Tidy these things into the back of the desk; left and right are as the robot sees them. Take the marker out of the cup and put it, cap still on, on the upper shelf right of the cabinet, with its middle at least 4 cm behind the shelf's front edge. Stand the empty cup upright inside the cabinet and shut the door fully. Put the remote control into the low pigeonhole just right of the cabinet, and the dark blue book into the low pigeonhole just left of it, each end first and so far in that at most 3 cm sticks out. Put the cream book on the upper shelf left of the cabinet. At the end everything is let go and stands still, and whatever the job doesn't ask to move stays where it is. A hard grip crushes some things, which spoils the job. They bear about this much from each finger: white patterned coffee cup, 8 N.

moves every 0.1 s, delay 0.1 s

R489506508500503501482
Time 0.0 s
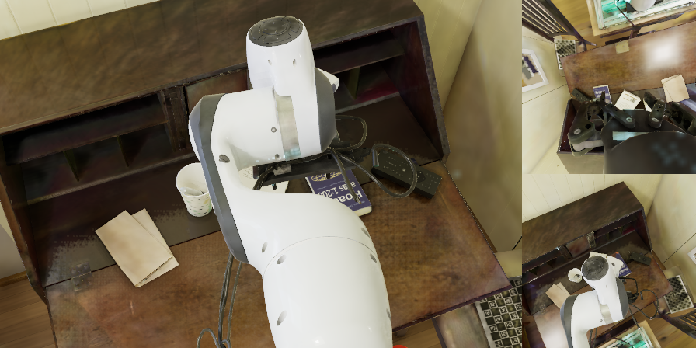C556 R517719395514599501402514487088e515641276

R478513517501507502482
R469518524501510503483
R462522528501512504470
R460523530501512504476
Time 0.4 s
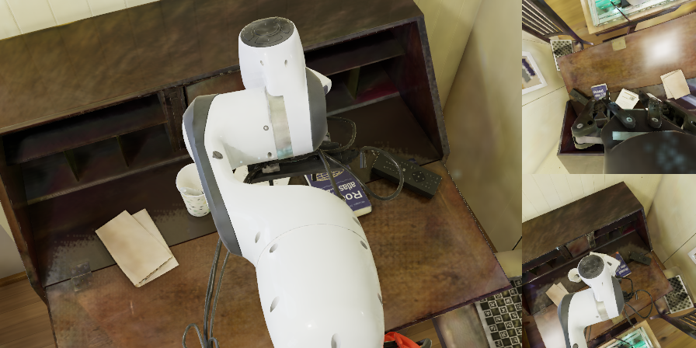C556 R511724399512599501401512494068e514640280

R461521531501513504478
R461520531501513504488
R460520530500513504500
R460520529500513504500
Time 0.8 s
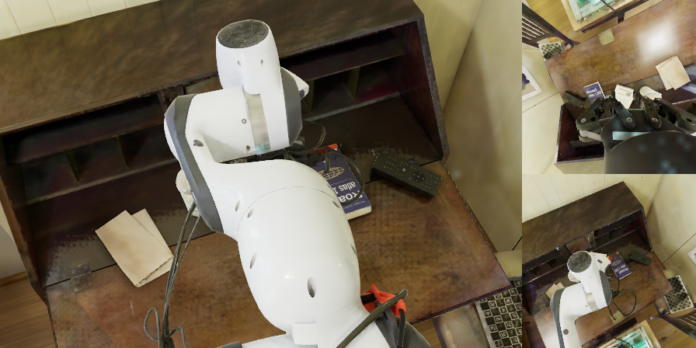C556 R500731406509600501401509505046e511638290

R459521528500513504500
R459523527500514504500
R459523526500514504500
R459524524500514504500
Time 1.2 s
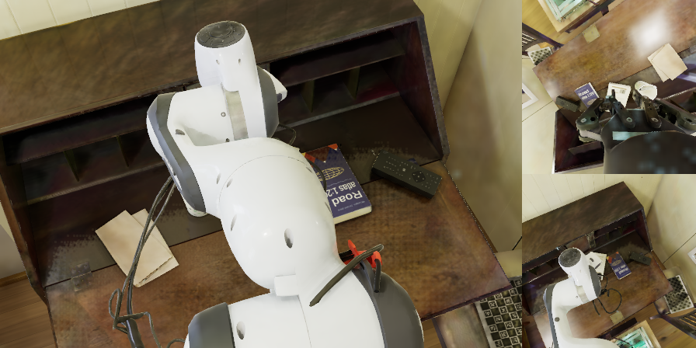C556 R489738413507600501402506518046e508638299

R458525523500514504500
R459525521500514504500
R458527520500514503500
R458527518500514503500
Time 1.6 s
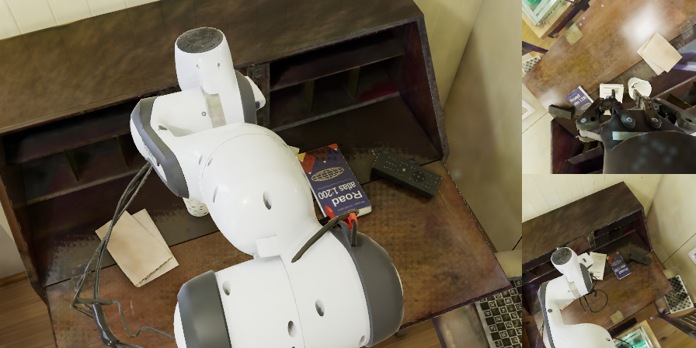C556 R477747419504600501405504532046e505639310

R460526517499513503500
R469519514499510503500
R474516512499509503500
R477513511500509502500
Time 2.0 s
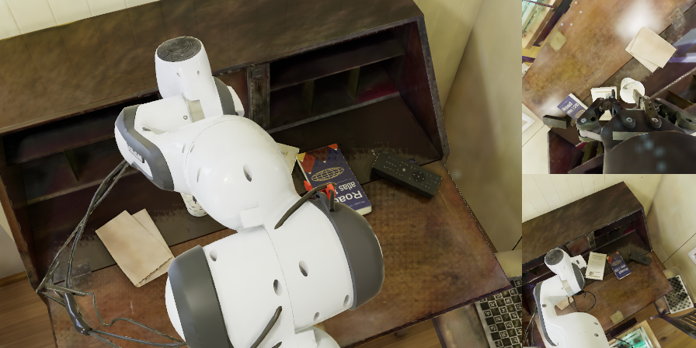C556 R469754421503600500408502539046e503640316

R478511510500508502500
R479510509500507502500
R482508508500506502500
R484507507500505502500
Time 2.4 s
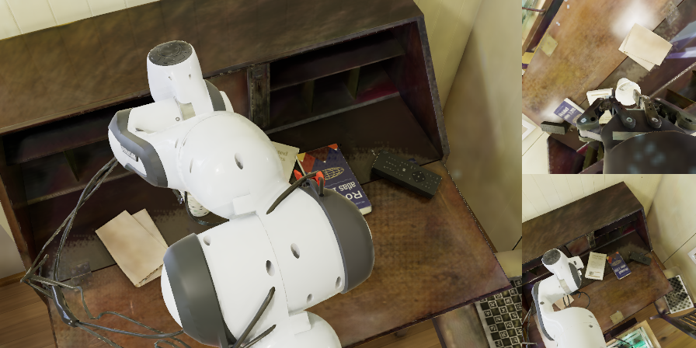C556 R465758423502600500411502545046e501642320

R486505506500505502500
R486505506500505502500
R486504506500504502500
R486504505500504502500
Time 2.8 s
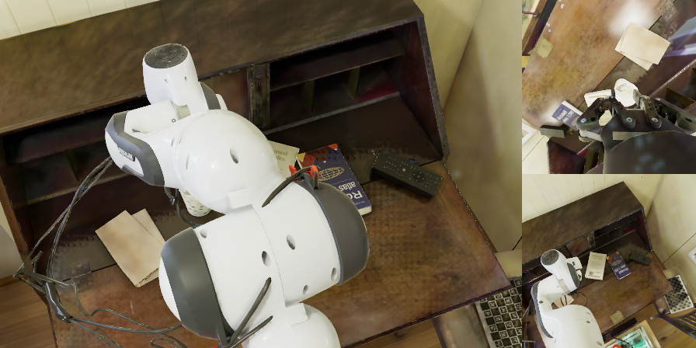C556 R463760424502600500412501548046e500642322

R488503505499503502500
R490501504499503501500
R492500504
R493499503
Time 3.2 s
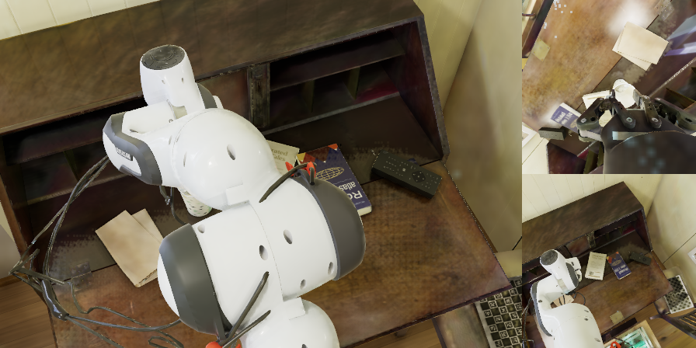C556 R461761424501600500413501549046e500643324

R494498502
R495498502
R495498501
R497499500
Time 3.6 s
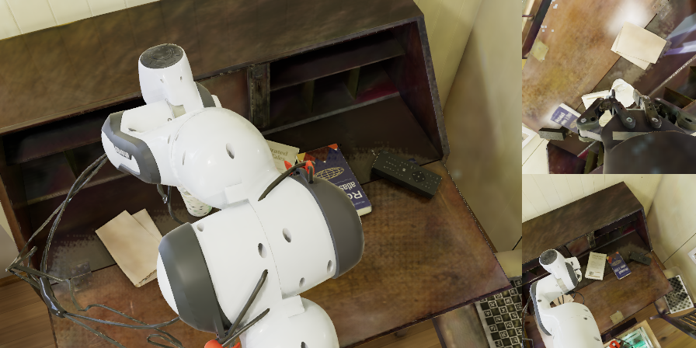C556 R460760425501600500413500550046e500643324

hold
hold
hold
hold
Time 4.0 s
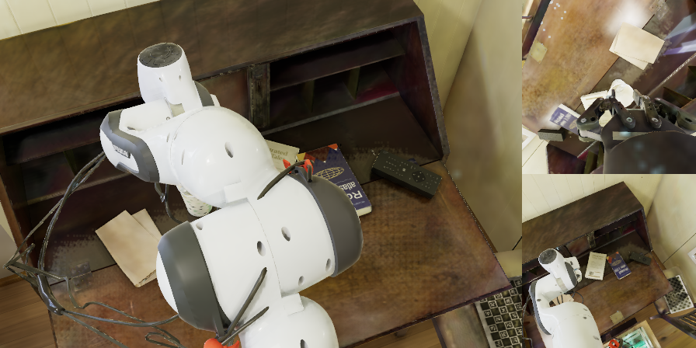C556 R460760425500600500414500550046e499643325

hold
hold
hold
R498512501500502500500
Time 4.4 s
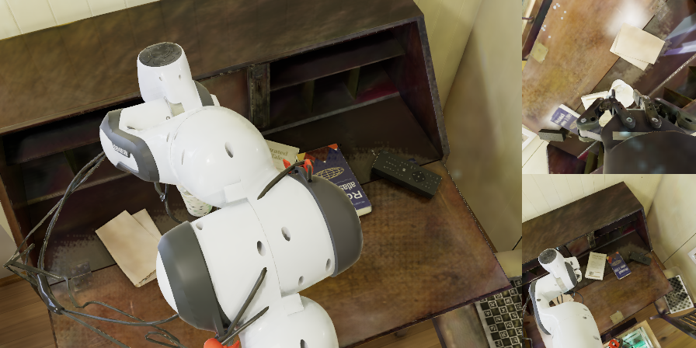C556 R460760425501600499414501551046e499643325

R495525502500505500500
R495529502501505500500
R494529504502504501500
R496524504502502501500
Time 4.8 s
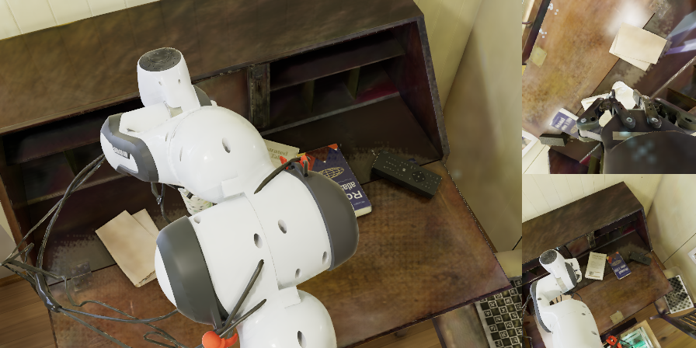C556 R458767425501600498416502554046e498645328

R498519503
R499515502
R499514502503501501500
R500510502503501500500
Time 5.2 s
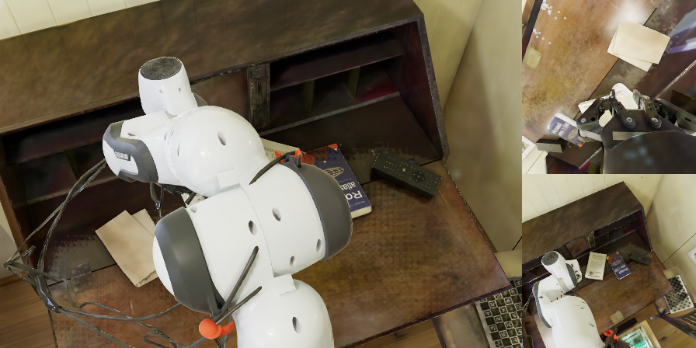C556 R458771425500600497417502555046e497646331

R500508501503500500500
R500505501503500500460
R500503502503500500460
R501503502503500500460
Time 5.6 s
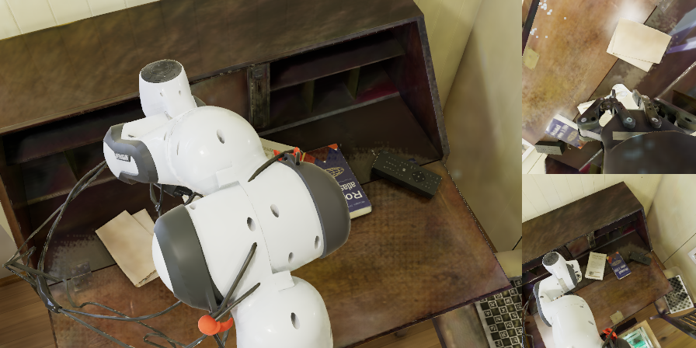C556 R458772425500600497417502556030e497646332

R501503502503499500466
R501503501503499500475
R502502500502499500483
R503502499502499500483
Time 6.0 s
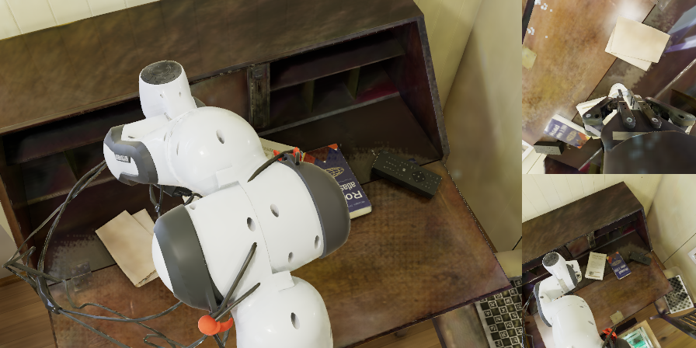C556 R457772426500600499417500556018e497646332

R503502498501499499483
R503502498
R503502498
R503502498
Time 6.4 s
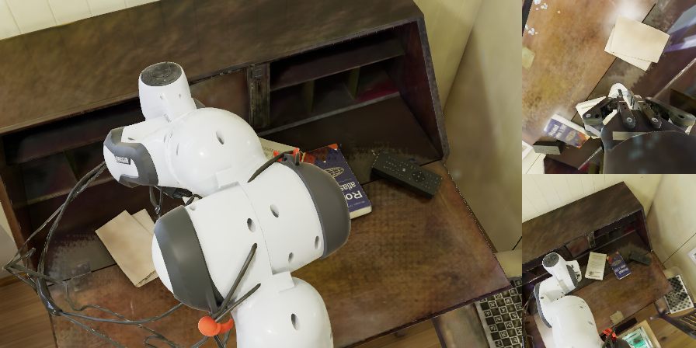C556 R457772426500600500417500555018e497646331

R504502498
R503493497
R503485497
R502477496
R502469495
R500459491
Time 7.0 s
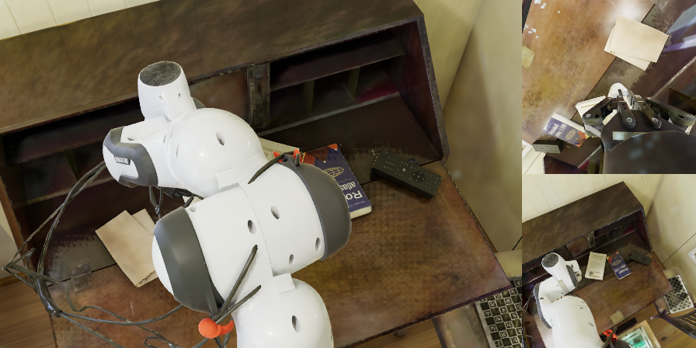C556 R457769426499600501416499555018e498645329

R499452488
R497444486
R495439484
R494436484
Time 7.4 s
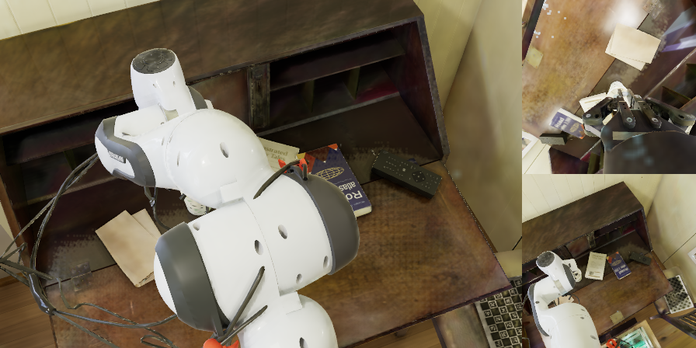C556 R456758424500600502416499555018e499643323

R493436483
R494453486
R496470489
R497484492497501501490
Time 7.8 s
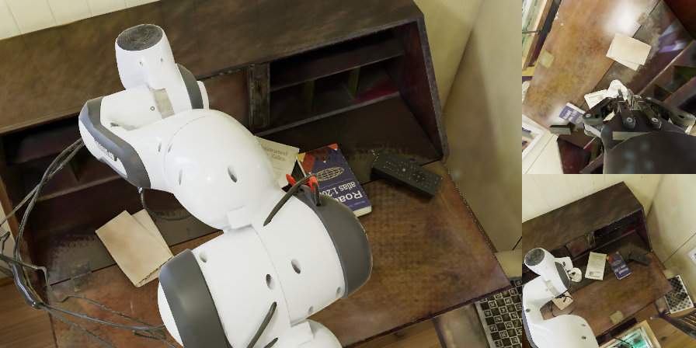C556 R455744421501600503416499555018e501640316

R498492494496501501490
R498494494496501501490
R498494495496501501490
R498493497
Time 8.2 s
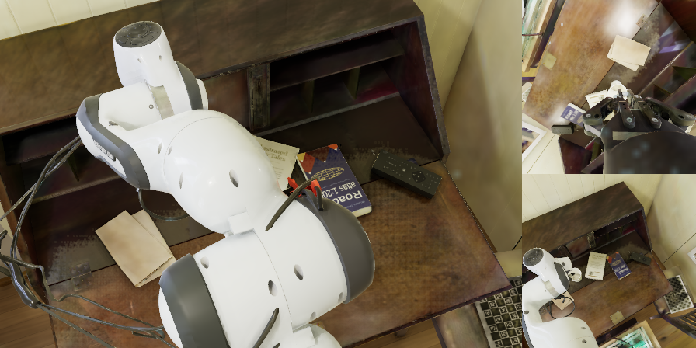C556 R455743420501600501417500555018e501640315

R498494499
R499496500
hold
hold
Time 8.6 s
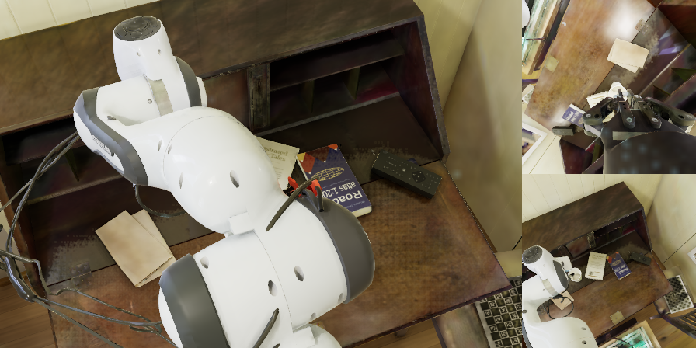C556 R454742420500600499417500556018e501640315

hold
hold
hold
hold
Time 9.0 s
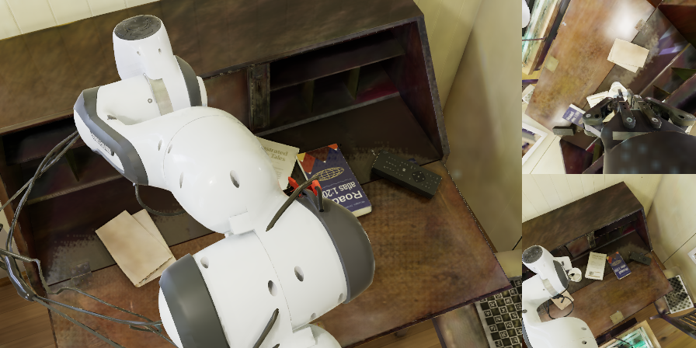C556 R454742420500600499417500556017e501640315

hold
R510503512505496499490
R521505523510494497490
R530507532514492496490
R536509537516491495490
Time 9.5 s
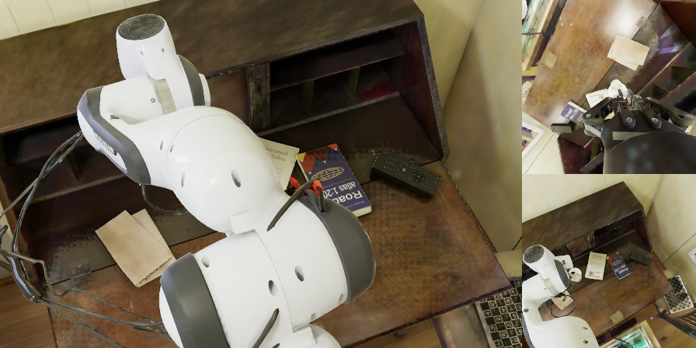C556 R458742424501600505415498552017e502640315

R538509537517490495490
R538509536518490495490
R538508534518489495490
R538508532517489495490
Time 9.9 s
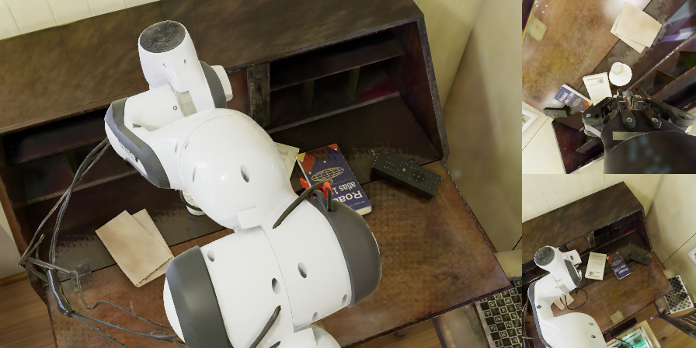C556 R469744435504598520411495545017e503640316

R539507531517489494490
R540506530517489494490
R540506528517488495490
R539507527517488495490
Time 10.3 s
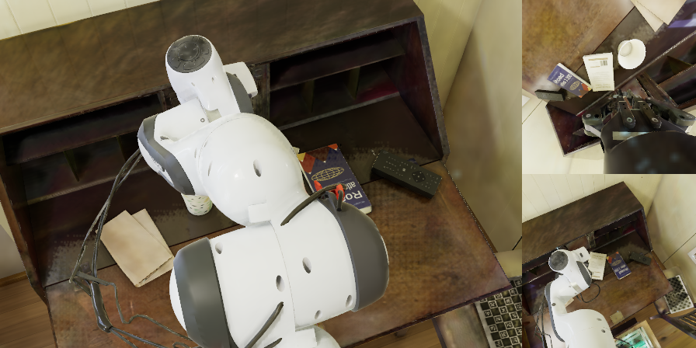C556 R483746446507593537406493534017e505640317

R527506518513491496490
R527506517512491496490
R527505518513489496490
R533505521514488496490
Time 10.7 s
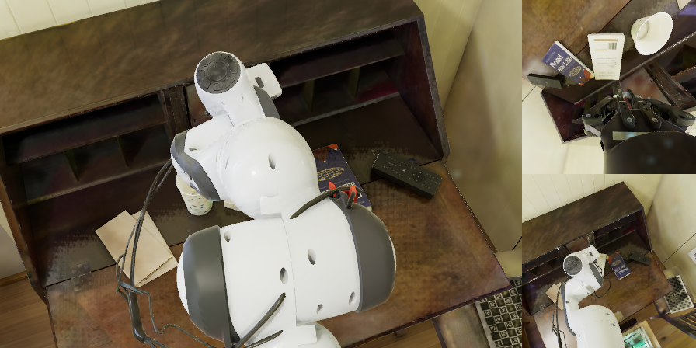C556 R492747451508588547404494527017e506641319

R527505515511490497490
R529506514511490497490
R529505515512489496490
R533505517514488496490
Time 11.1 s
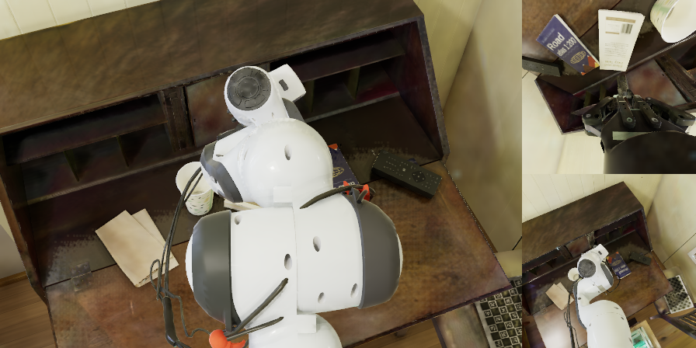C556 R505748457506582557402495518017e509642323

R525505512511491497490
R526506512511490497490
R526505513511489497490
R531505515513488497490
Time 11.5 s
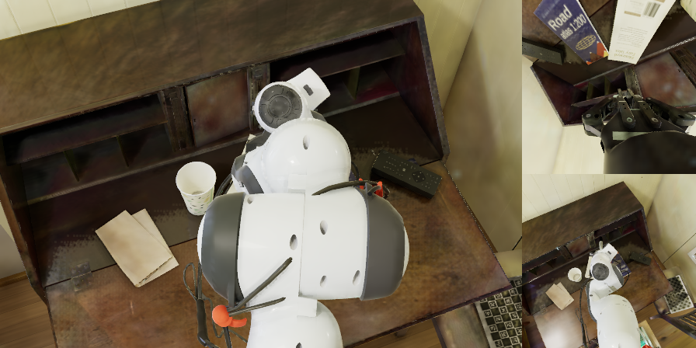C556 R514750461505576565401497512017e511644327

R523505511510490497490
R517507520511491498490
R509507531512490498490
R505505534512491498490
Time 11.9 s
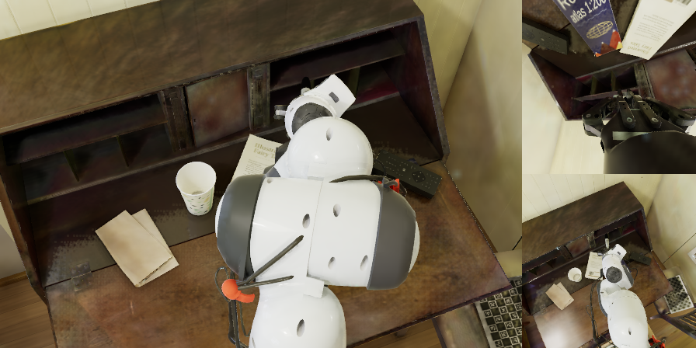C556 R524752465503570572400499505017e515647334

R501508542512492499490
R496510547512494499490
R492508543511495500490
R489510546510496500490
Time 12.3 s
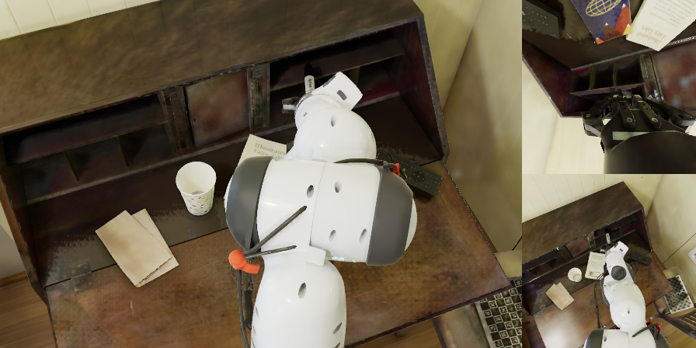C556 R527754475501563578400500501017e516653344

R487510548510496500490
R488507540509496500490
R488508541509496499490
R489508540509496499490
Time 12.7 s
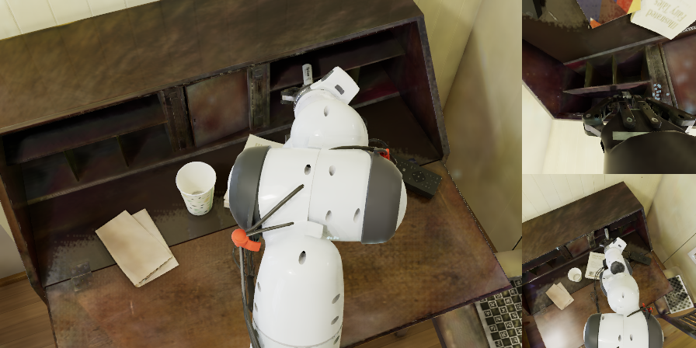C556 R526758487499558582400499500017e516662354

R489507537508496499490
R488506535507496500490
R488505531507496500490
R488503527507497500490
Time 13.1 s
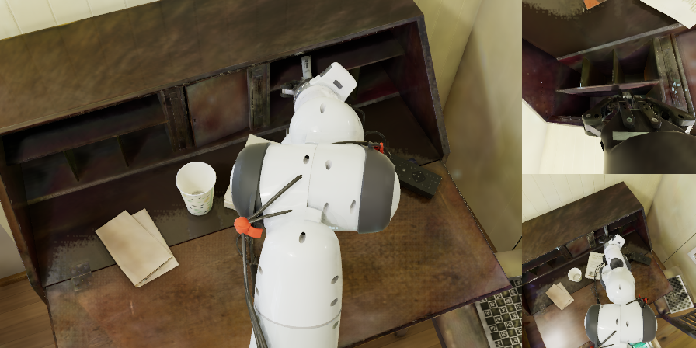C556 R526761495499555584400500499017e517668360

R488502522506497500490
R488501517505497500490
R487500514504497500490
R487500513504497500490
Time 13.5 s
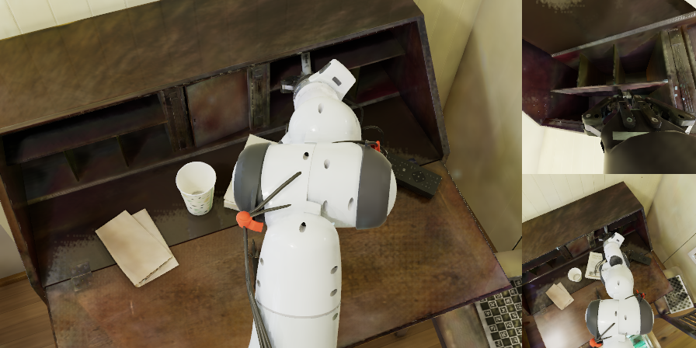C556 R526763500499553585400500498017e517672363

R488501512504497501490
R488502512503497501490
R489502510503497501490
R490501508503498500490
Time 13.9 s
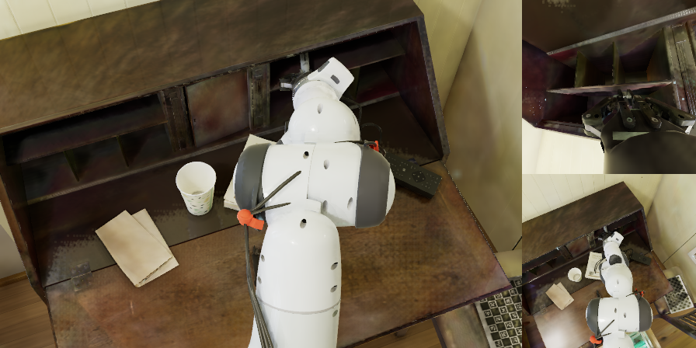C556 R526764503498552585400500498017e517675365

R490500505503498500490
R490498504503498500490e500504502
R489497503502497500490e500502502
R489497502502497500490
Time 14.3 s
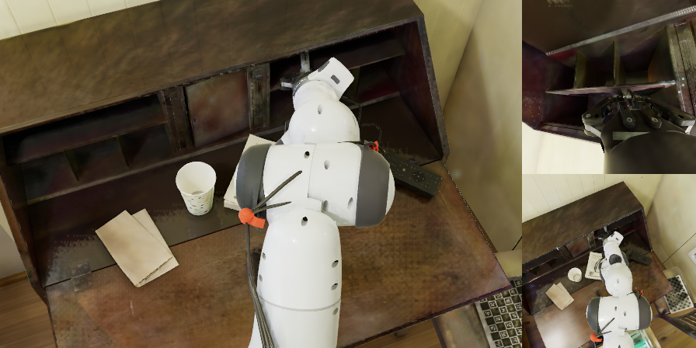C556 R526764503498552586400500498017e517676366

R490497501502497500490
R491498501502497500490
R492499500
R494500500
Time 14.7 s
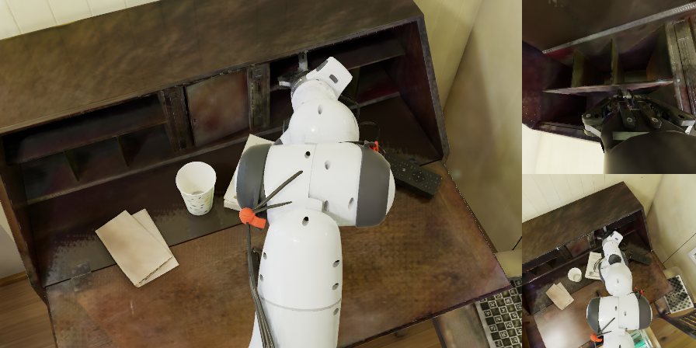C556 R524764504497551586400500496017e517676366

R497500500
hold
hold
hold
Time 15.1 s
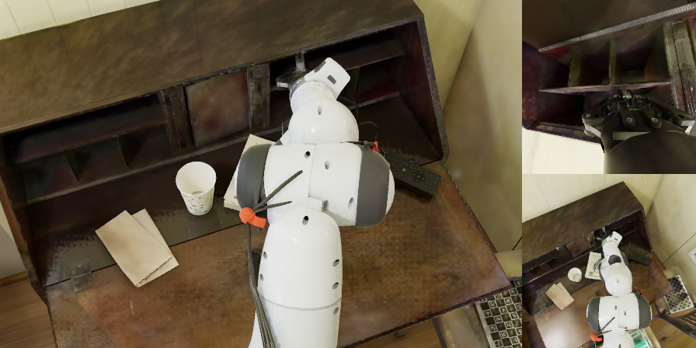C556 R523764504496550586400500495017e517676366

hold
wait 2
R501500500500501500523
R501500500500501500523
R500500500500501500523
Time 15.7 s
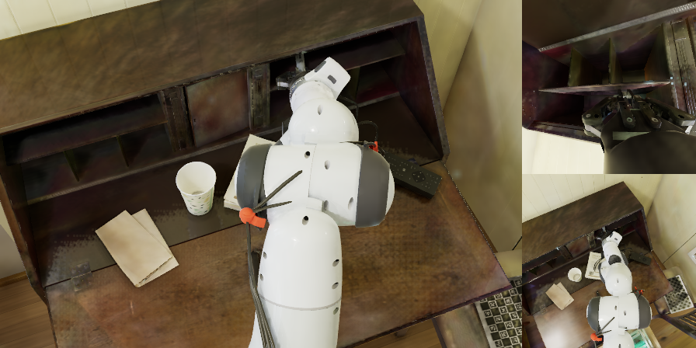C556 R523764504496550586400500495025e517676366

R500500500500501500515
R500500500500501500507
hold
hold
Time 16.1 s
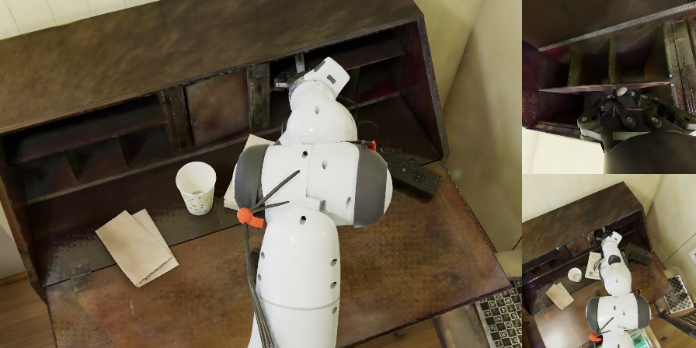C556 R523764504496550587400500496040e517676366

hold
hold
hold
hold
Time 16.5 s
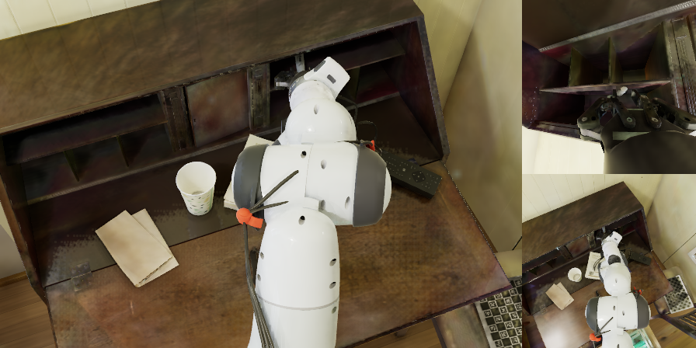C556 R523763504497550587400500496040e516676366

R500501498
R501495485
R502488472
R502486468
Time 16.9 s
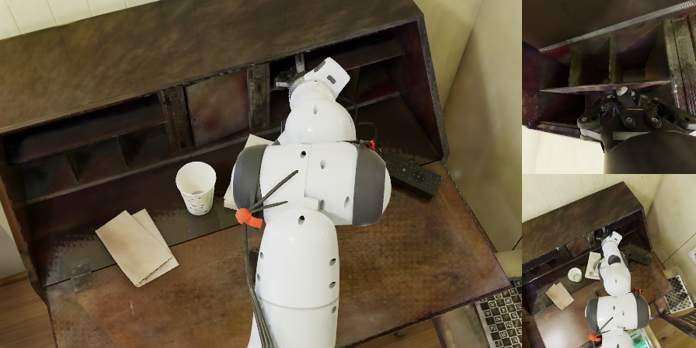C556 R523763503497549587400500496040e516675365

R499487457496500500500
R496490449493500501500
R494493452493500501500
R489507456490500501513
